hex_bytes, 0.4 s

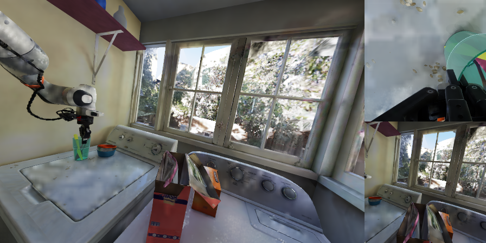R -580 286 641, 3 100 0, -84 2 54, 4. Camera 418, 1 8 100, 99 -17 0

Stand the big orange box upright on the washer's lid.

8017FB7F87EF80880898F
